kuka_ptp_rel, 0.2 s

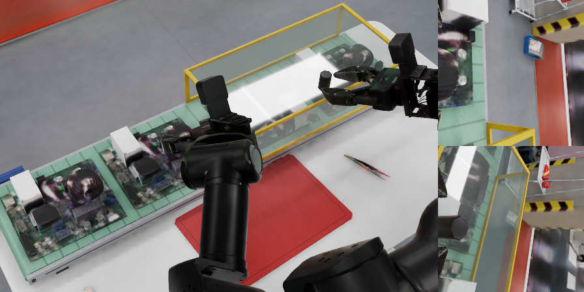R joints -12 -46 21 -110 -47 28 -4, 582 -198 166, 84 39 -38, 42 -91 0, 54. L joints -36 17 -35 -88 54 43 51, 659 136 119, 82 12 -56, 8 -99 -10, 85. Camera -175 512 1128, 57 -32 -76, -49 -87 0

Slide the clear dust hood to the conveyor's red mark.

R: PTP_REL {A1 -1.79, A2 1.43, A3 1.13, A4 1.99, A5 0.81, A6 -0.06, A7 0.40}
R: GRIP(51.9)
L: PTP_REL {A1 1.84, A2 2.12, A3 -0.23, A4 -6.13, A5 1.64, A6 0.14, A7 3.08}
L: GRIP(83.8)
